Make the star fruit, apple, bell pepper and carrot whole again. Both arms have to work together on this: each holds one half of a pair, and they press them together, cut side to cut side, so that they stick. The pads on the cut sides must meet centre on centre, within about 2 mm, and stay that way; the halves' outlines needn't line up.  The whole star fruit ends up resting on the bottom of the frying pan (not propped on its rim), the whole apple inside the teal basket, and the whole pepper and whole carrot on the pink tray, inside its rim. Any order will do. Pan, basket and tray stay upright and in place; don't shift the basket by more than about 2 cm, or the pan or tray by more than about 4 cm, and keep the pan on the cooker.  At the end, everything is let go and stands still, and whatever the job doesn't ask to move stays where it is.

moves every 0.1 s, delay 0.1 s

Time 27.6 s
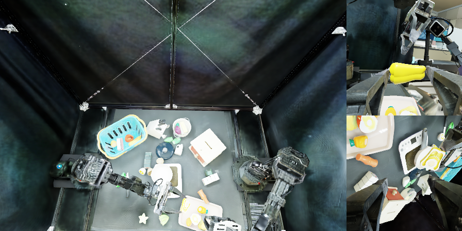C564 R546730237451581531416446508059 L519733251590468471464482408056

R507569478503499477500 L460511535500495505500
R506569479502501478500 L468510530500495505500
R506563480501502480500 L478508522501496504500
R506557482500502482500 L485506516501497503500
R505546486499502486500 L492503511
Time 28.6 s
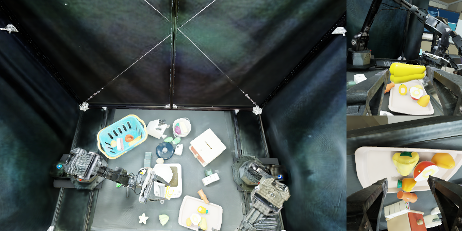C564 R550770224491594534401488508059 L503737263594475476471480406056

R501502500 L499501505
R501502501 L500502504
R501502501
R501502501
hold
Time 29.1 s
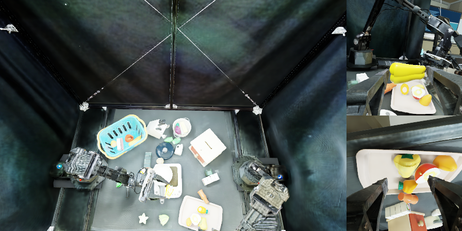C564 R550771223492594533401489508059 L503737264594475477472480406056

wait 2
R500500502501497499500
R499501503501494499500
R498501504501488497500
R499502507502483496500
R499502508502485496500
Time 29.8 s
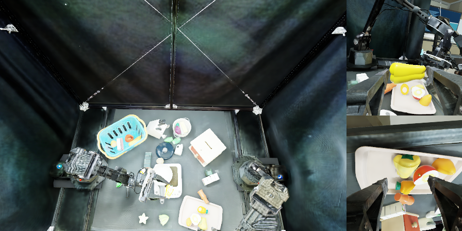C564 R550771223492594533400491500059 L503737264594475477472480406056

R499502507502488497500
R499505505501493499500
R499509504500497500500
R500512503
R501514503
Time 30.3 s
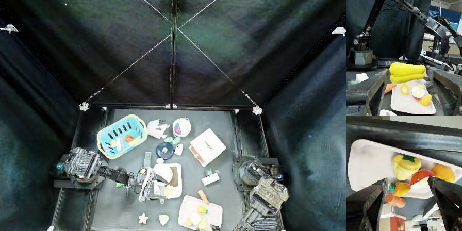C564 R549774225490594533401495484059 L503737264594475477472480406056

R501514503
R501514504
R501512503
R501511504
R500511504
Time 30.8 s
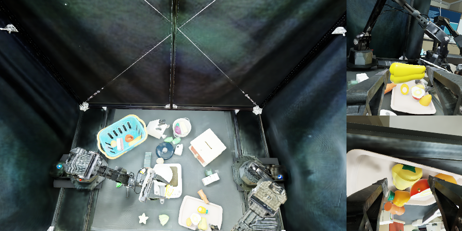C564 R549779225490594533402495483059 L503737264594475477472480406056

R501510504
R501507503
R502504503
R502502503
R502502503
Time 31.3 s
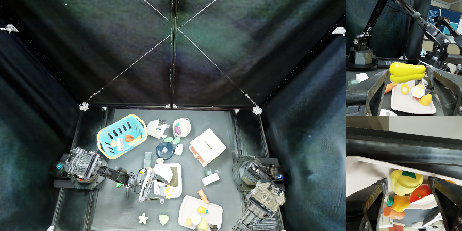C564 R548782225490594533402495483059 L503737264594475477472480406056

R502502503501500500494
R502502503501501500494
R501501502501501500487
R500500501500500500487
R500501501500500500487
R500500501500500500487
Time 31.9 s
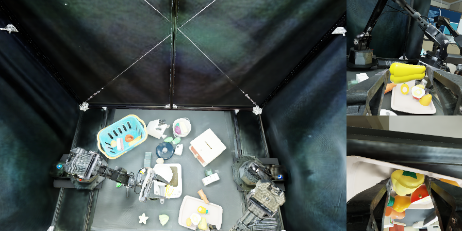C564 R549782226490594534401495484049 L503737264594475477472480406056

R500501500500500500494
R500501500500500500494
R503495500500500500494
R506489500500500500504
R507478500
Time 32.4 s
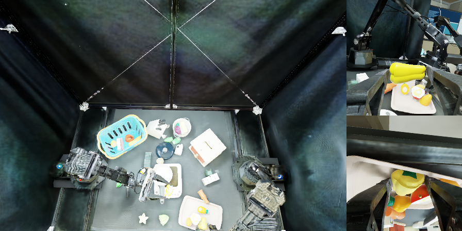C564 R549782226490593534401496484049 L503737264594475477472480406056

R507467499
R496454509497504509500
R485447519496508516500
R475444534495514523500
R469446543494517527500
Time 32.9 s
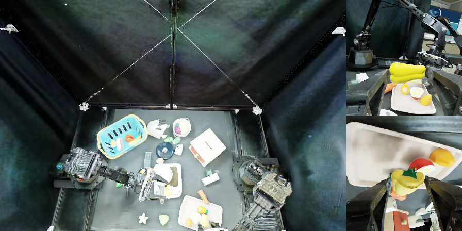C564 R548768231483592534402485491049 L503737264594475477472480406056

R467447548492519529500 L503497501498500500500
R468448547491518529500 L507496502495500501500
R470449546491517529500 L516492506491499503500
R470449546491517529500 L524487510487499503500
R472452543492516527500 L525483511487498503500
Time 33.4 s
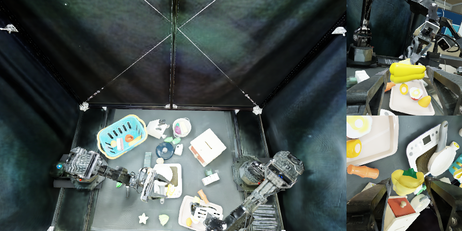C564 R534747252455583533418447523049 L506737266595477479473472408056

R474455541492515525500 L523482510488498502500
R480463532494512521500 L517483506491499501500
R483470526495510517500 L512485503494500499500
R488478517497506512500 L507487501497500498500
R491483512498504509500 L504487501498500498500
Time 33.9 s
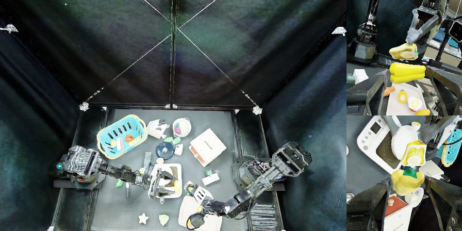C564 R524732267439570536445429544049 L513735270597480485477458412056

R495489507498503506500 L502490499
R497493503499501503500 L502489500
R498495500 L501489499500500497500
R498496500 L502489499500500497500
R498495500 L501492499
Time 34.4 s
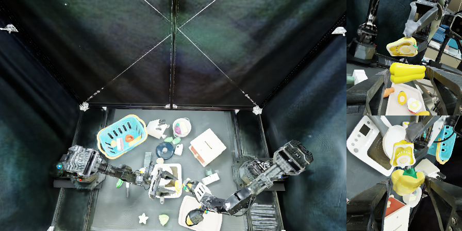C564 R523729270436567537450427546049 L514734270597479485477457413056

R498495499 L500495499
R498496499 L500497500
R498496499
R499497499
R499497499
R499497500
R499498499
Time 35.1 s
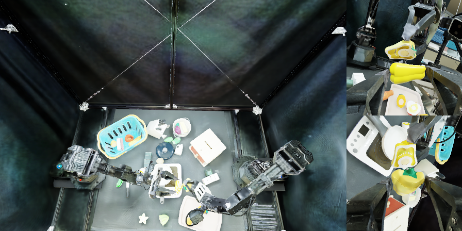C564 R523729270436567537450427546049 L514732270596478485477457413056

hold
hold
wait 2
R500500500499500498500 L505495498
R500501501499499497500 L510491497
R500501501498499496500 L513489498
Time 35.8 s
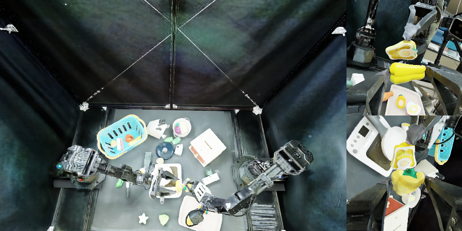C564 R523728270436568536449427546049 L515731269596478485476457413056

R500501500498499495500 L512490498
R499500500498499497500 L508493499
L507495500
L506495501
L505496499
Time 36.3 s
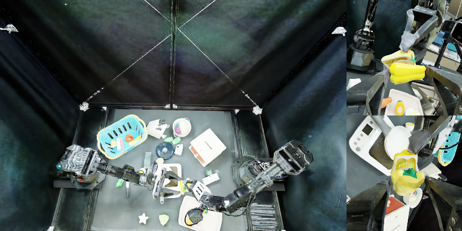C564 R523728270438571534446430547049 L519728269596478485476457413056

L505494498
L506494499
L506493498
L506493499
R499499501 L505493499
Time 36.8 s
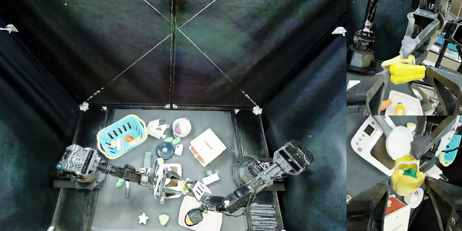C564 R523728269439572533445431547049 L521727269597479485477457413056

R498499502 L504493500
R497500503 L503494500
R497499502 L503494500
R497499503 L503494501
R497499503 L503494500
R497499503 L503494500
R497499502 L503494501
R497499503 L503494502
R497499503 L503494501
R497499503 L503494500
R497499503 L503494500
R497499503 L503494501
R497499503 L503494501499500498514
R497499503 L503494501499500498510
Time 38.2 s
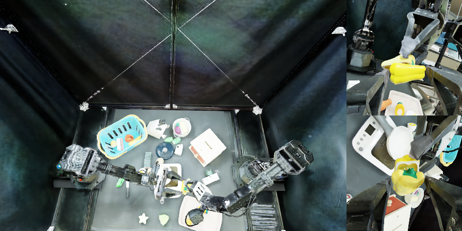C564 R523728269439572533445431547049 L521727268597479484477457413057

R498500502 L502495501499500499507
hold
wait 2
R503505495499499498500 L495501502
R506508491499499496500 L488503503
R516518478496497490500 L473509503501500502500
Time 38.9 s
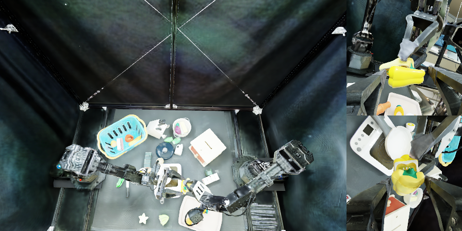C564 R523728269439572533445431547049 L521725269596477485476457413065

R525528466495496484500 L461515505502500504500
R535537452493493479500 L476525495506502514500
R541541446493493476500 L494531485509503523500
R546544443493493473500 L506536478512505529500
R547544444493493472500 L511534474513506530500
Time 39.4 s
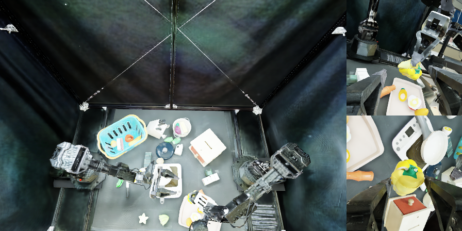C564 R534741254457587524427451547049 L515731269598494483482459410065

R549543445494493471500 L512532473513507529500
R549542446495494471500 L512530473513507529500
R545539450495495473500 L511529473514507529500
R542537455496496476500 L510532474514507530500
R530537471497497484500 L509534473513508530500
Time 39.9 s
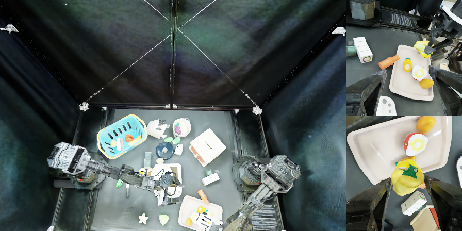C564 R552759233492599514411487543049 L522742260590539479490472405065

R520537483498498490500 L507533472513508530500
R513531492499499495500 L506531477515508527500
R512527498500499496500 L505528478515508525500
R511520499501499497500 L503523482511506520500
R512516499501499497500 L500519485508505517500
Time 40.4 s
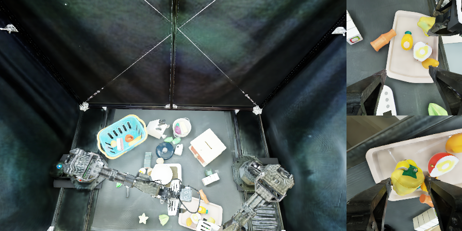C564 R555771227501599511409496542049 L526753252564574482490485402065

R512510499501499497500 L499515486506504512500
R512506500500499497500 L498511488504504509500
R511503500 L497509491503503505500
R512503501501499497500 L497506492502502503500
R512503501501500497514 L496504493
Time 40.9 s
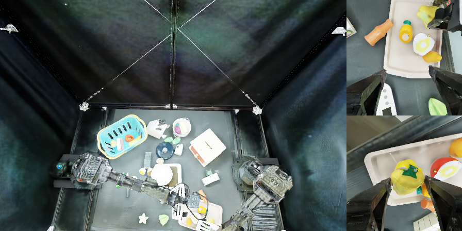C564 R555774226501599511409496541049 L528757250553584485488490401065

R511502501501499497514 L496504492
R509502500500499498510 L497504494
R506501499 L496505494
R503500499 L497504494
R501498499 L498502496
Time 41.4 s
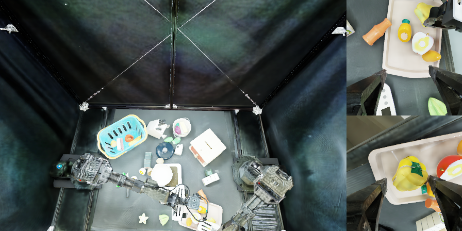C564 R558775227503599512409498541062 L527758248552584485487491401065

L499501498
hold
R499498499
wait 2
R499498500
R499499500
hold
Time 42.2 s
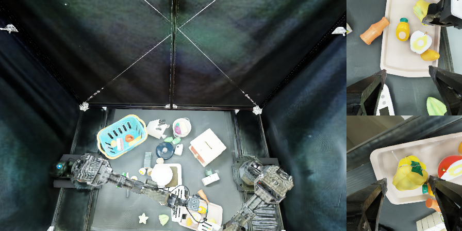C564 R558775227503599512409498541062 L527758248551584485486491401065

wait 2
R500493500
R500487500
R500469502499501501500
R501455503497502502500
R505451522490508507500
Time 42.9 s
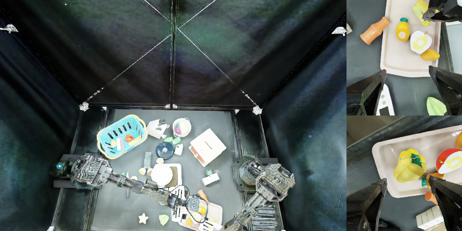C564 R559769228503599512409498541062 L527758248551585485487491401065

R509455539483514513500
R509463549478518517500
R509471548477519518500
R503479540477519519500 L495500497
R499484534478519520500 L490501495
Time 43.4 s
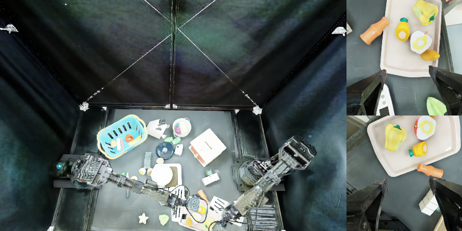C564 R563749243480597485419493559062 L527758248551585485487491401065

R491488528478519520500 L498506483
R486490525479519520500 L508510475500501501500
R481493522481518519500 L523515472
R479495519483517518500 L533519473
R480497515487514514500 L533516479500500499500
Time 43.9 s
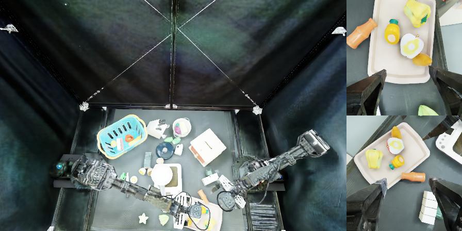C564 R558741255444576466441493580062 L530763240550585485486491401065

R483498513490512511500 L529513482
R488501509493509507500 L520506487499500498500
R491503507495506504500 L513503491
R494505504498504501500 L507499495
R496506503 L504497497
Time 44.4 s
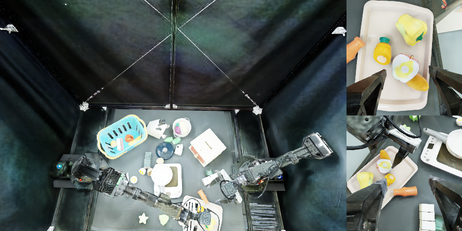C564 R553737259428560465453495588062 L540769234550585485486491401065

R497508501 L502496499
R498508499 L501496499
R498508499 L501496499
R498508499 L501496499
R498507500 L501496499
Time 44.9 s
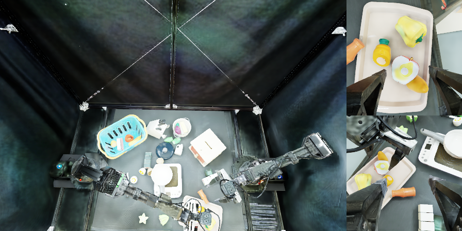C564 R552738260427560466454495589062 L540769234551585485486490401065

R499504500 L500497499
R500502500 L500497499
L500498499
L500498499
L500498499
hold
L500497499
L500498499
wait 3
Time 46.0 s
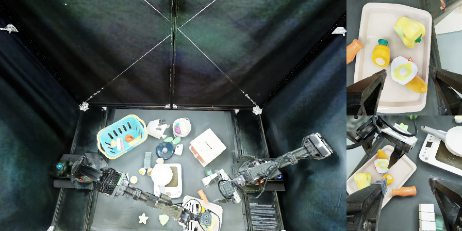C564 R552739260428561466454496589062 L541769233551585485486490401065

L500498501
L501498501
L500498501
hold
R499499503498502502500 L500500503498500501500
R498496506497503505500 L500500505496499503500
R497492515493508511500 L500503508495498504500
R496486523491512516500 L501505513494497505500
R491483531488516521500 L503506512496498503500
R488481534486518525500 L502507510498499502500
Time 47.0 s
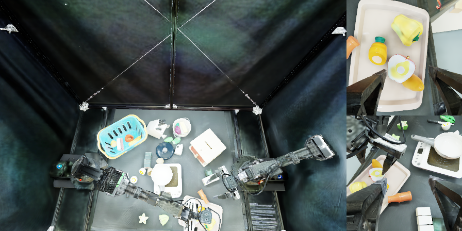C564 R550736265418548470465498594062 L540769233548585479488483402065

R480485534487518524500 L501510506
R474489532489517522500 L500513503
R468495527493515519500 L499516503
R466498523497513517500 L498519503
R467501519500512514500 L498521503
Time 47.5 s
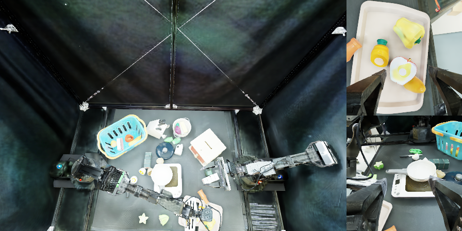C564 R539731279402514489490508599062 L541769234549584478488481403065

R469501518501512514500 L498523504501499503500
R474499515502510512500 L497527504501499503500
R477494511503508512500 L496527503501500503500
R484493507503506509500 L496529503501500504500
R488493504503504507500 L497528502501499503500
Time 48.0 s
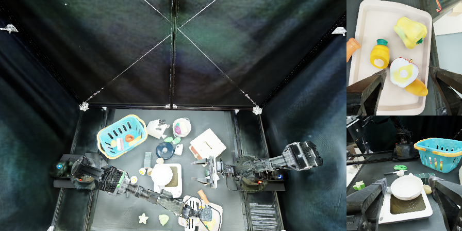C564 R528733287400499505505506600062 L541771233550584478488481403065

R493494500502502504500 L496527502502499503500
R496494499 L496526501502500503500
R498494498 L495525499501501504500
R498494498 L495526499501501503500
R499494498 L496521500
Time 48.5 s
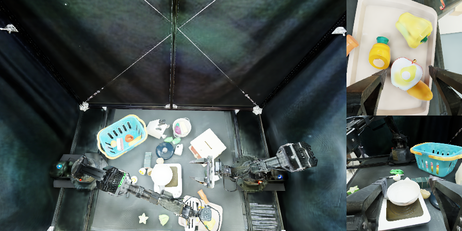C564 R526733288400496508508504600062 L542776234549584478489481402065

R499494498 L496518500
R499494498 L495518501501500503500
R500496499 L494518501502500504500
R500497500 L494518501502500503500
L495518501502500504500
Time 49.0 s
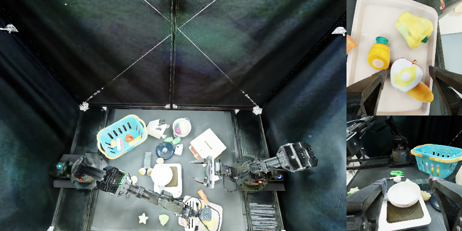C564 R526732287400494508507504600062 L542777233549584478489481402065

L496512500501501502494
L497507500500501502494
L499502500500500500487
L499502501500500500487
L500501500500500500487
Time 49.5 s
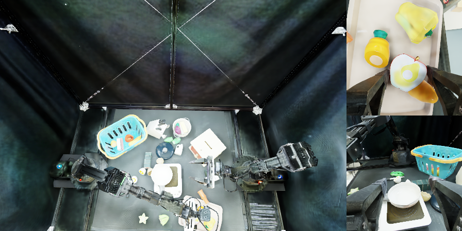C564 R526731287400494508507504600062 L540780233547586479489482402053

L500500500500500500487
L500500500500500500487
L500500500500500500494
L500500500500500500494
L500500500500500500494
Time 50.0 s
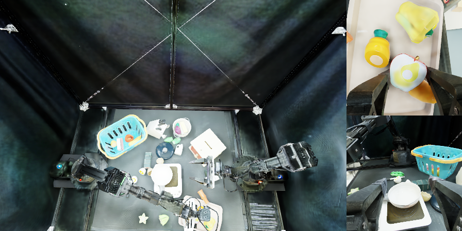C564 R526731287400494507507504600062 L540781233547586479489482402048

L501499501500500500504
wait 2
L500494500
L500488500
L499470503499499499500
L499454506497497498500
R505498503 L494444524491491494500
R509497507 L487444538485485491500
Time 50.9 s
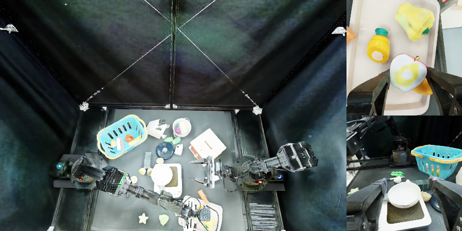C564 R526731287400494507507504600062 L538775234546586478490481402047

R522494518500502501500 L484446557482479486500
R533493526501504502500 L482449567481475484500
R521498530501506502500 L478452566482474482500
R504504530501506501500 L475455563483475481500
R487509519501504501500 L474456560485475480500
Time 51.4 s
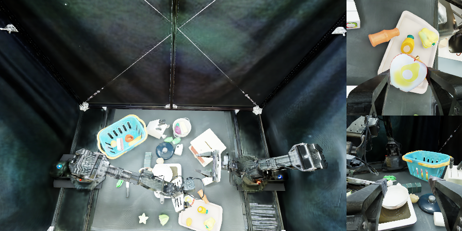C564 R533727297401490512512503599062 L529755256569569477514456411047

R477512510 L474459562487475479500
R478508501 L473460562489475478500
R484505501 L473462561490474478500
R491503501 L473464562491473478500
R496500501 L474466563491473479500
